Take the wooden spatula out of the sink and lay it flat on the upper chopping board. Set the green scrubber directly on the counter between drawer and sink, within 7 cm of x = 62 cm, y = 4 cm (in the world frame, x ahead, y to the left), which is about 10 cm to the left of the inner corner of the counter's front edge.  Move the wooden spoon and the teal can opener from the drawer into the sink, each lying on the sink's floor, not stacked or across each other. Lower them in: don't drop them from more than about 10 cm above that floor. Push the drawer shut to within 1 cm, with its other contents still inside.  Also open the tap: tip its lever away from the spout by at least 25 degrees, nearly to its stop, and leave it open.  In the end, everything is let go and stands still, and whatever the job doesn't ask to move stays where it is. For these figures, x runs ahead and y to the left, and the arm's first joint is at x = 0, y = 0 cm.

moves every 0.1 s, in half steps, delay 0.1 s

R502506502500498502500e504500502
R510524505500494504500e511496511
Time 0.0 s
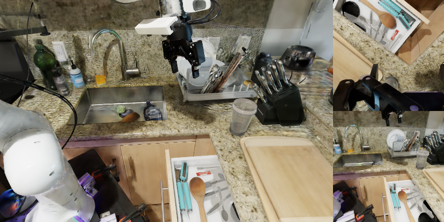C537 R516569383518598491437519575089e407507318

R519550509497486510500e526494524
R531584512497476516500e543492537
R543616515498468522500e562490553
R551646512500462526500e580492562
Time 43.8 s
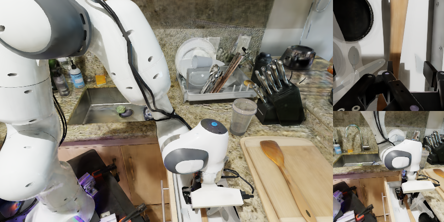C537 R531668330500599489400499494050e456515335

R527512486502506498500
R531508488502506496500
R531504488502506496500
R531504488502506496500
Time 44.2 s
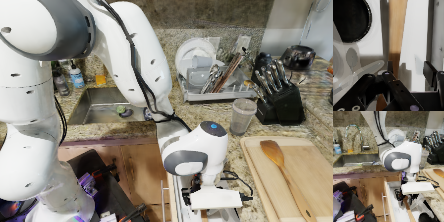C537 R530670330500599489400499494050e458516335

R529504488502506498500
R525504488
R519504489
R510504495
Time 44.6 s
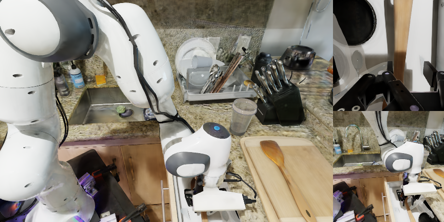C537 R533670328500599490400500497050e459516335

R504502498
hold
R498498502
R496496502
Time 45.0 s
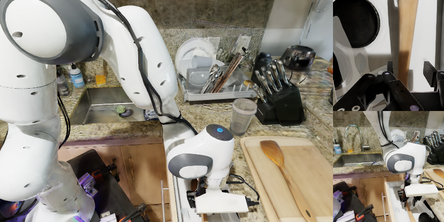C537 R534671328500599489400500497050e460517336

R496496502
R496496502
R496496502
R496496502
R496496502
R496496502
R498516500500502500494
R500536498500504500494
R500554496
R505568492
R509564491
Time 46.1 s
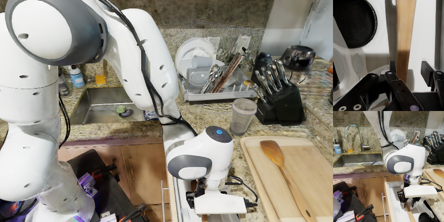C537 R533674328499599490400499498043e463519336

R513554489
R515538491
R517526493
R514516495
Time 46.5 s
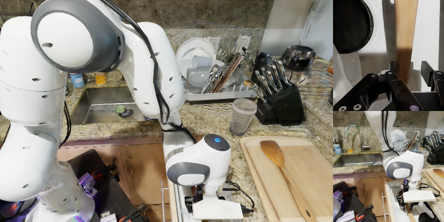C537 R533680328499599489400498498043e467522337

R514512497
R512510497
R512512495
R508512495500500498460
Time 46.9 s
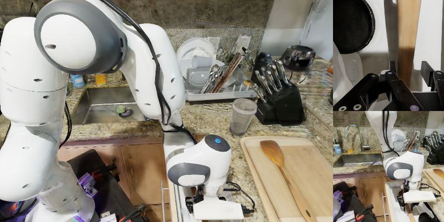C537 R534680328500599490400499498043e468523337

R506510496500500498460
R504506498500500500460
R502502500500500500469
R500498502500500500477
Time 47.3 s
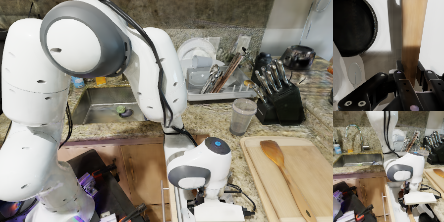C537 R535681327500599490400500498023e469523337

R498498502500500500477
R498498500500500500477
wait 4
R498470502
R496440502
R494396504
R488356505
R481330509
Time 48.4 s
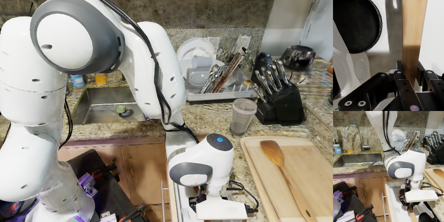C537 R537674328501600490400501499023e463519335

R473318514
R465326517
R461338517
R461390509
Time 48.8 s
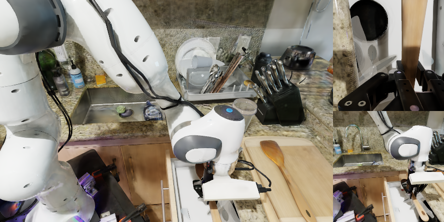C537 R537649330501600491400501497023e447511331

R466436501496504502490
R470476496494504502490
R475496492494504504490
R479500492494504504490
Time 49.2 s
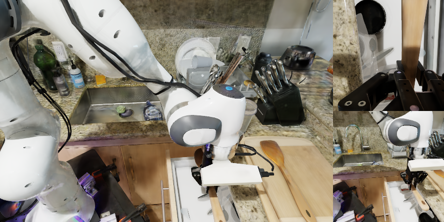C537 R535642332502600492400501496023e438508329

R483498493494504504490
R486494495494504502490
R490494497
R494492500
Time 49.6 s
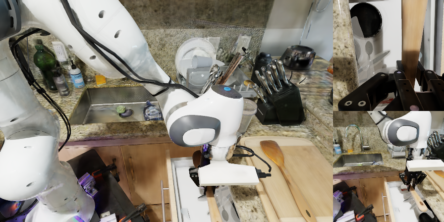C537 R534642331500599489400500498023e438508329

R496494500
R498496500
hold
hold
